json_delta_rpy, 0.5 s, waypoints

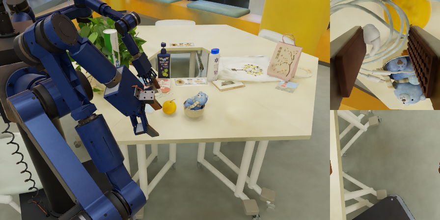R 238 -506 383, 56 -1 -83, -52 -78 -35, 75. L 491 -1 157, 35 -31 -88, 69 72 2, 32. Camera -9 -998 802, 40 72 -57, 87 -49 0

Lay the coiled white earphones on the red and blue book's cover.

{"right": {"position": {"x": 0.1, "y": 0.1, "z": 0.1}}, "left": {"position": {"x": 72.2, "y": 182.6, "z": 40.6}, "rotation": {"roll": -0.3, "pitch": 0.3, "yaw": -33.9}, "grip": 0.29}}
